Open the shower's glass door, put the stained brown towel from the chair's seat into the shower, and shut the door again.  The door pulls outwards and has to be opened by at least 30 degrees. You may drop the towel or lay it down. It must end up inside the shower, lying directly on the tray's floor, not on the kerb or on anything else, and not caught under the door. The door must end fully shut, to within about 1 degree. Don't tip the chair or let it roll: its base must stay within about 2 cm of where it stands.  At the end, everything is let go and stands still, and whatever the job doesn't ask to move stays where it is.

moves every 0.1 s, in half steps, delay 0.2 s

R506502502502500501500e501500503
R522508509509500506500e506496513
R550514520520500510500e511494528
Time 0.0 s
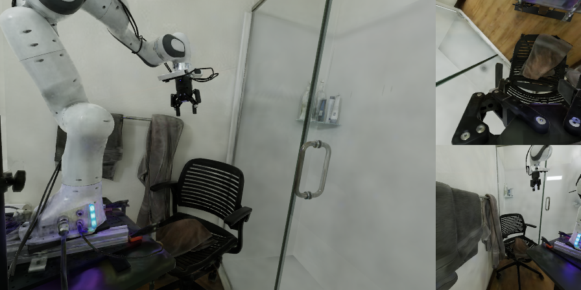C509 R467509491518598488416521550087e382438404

R590520527535500516500e522490543
R638522522546502514500e534488556
R683518505555508509500e550486565
R723512478560514500500e564486566
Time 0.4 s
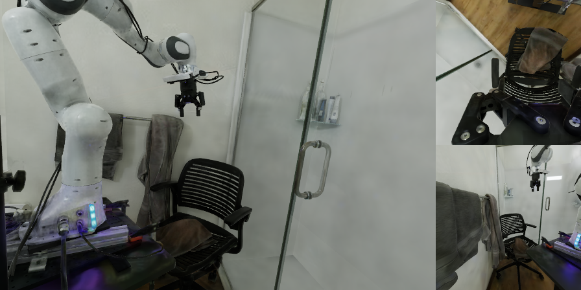C509 R476512494512599502415509552087e383437408

R756502440561522487500e577488560
R775496391556530477500e587492552
R699494411536524480500e568496535
R695494377529528475500e570498525
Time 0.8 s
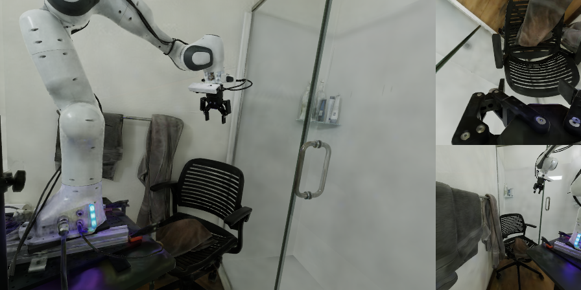C509 R510513487517593531422493562087e391435415

R690492349524532466500e569500516
R694492303522540461500e570502508
R640496342513530473500e554502504
R615502339507528477500e551504501
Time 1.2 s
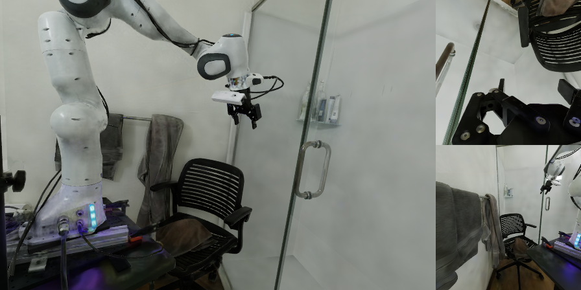C509 R539513464537584540433494574087e400435419

R592498364504524478500e544504498
R573494391501520481500e533504498
R547496430501512487500e524502499
R528494468499504491500
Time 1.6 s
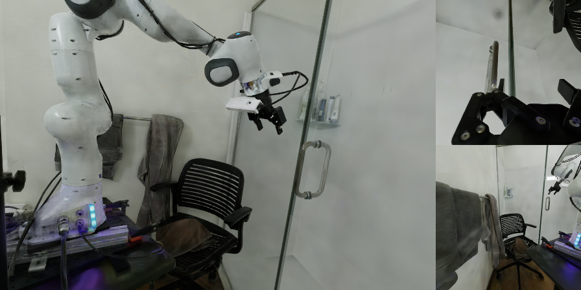C509 R553515440551578536445498583087e406436419

R517492494
R513490501
R513492501
R511492500
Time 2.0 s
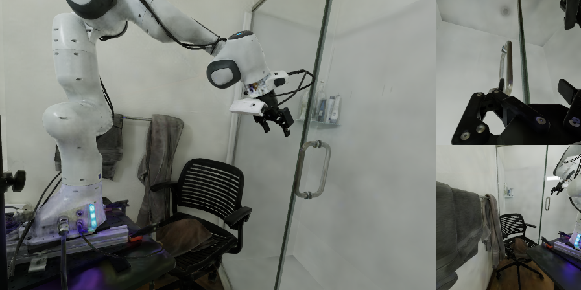C509 R555515436553578534446499584087e408436419

R509494499
R506498500
R504500500
hold
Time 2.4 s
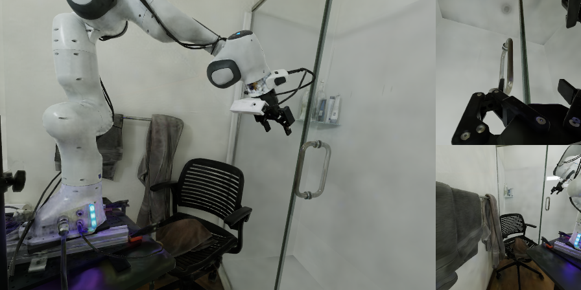C509 R556514436554577535446500584087e408436419

hold
hold
hold
hold
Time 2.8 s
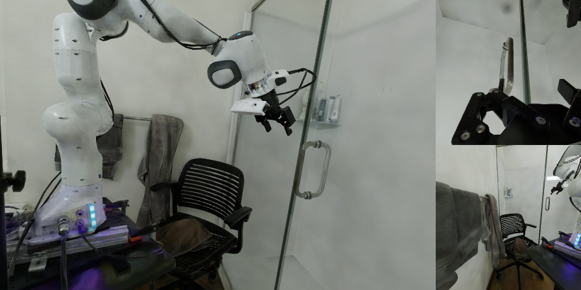C509 R557514436554576534446501584087e409436419

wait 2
R524516505499500502490
R548532508499500502490
R571548511499500502493
R587560513500502500490
R593564515500500500490
R594564518500500500493
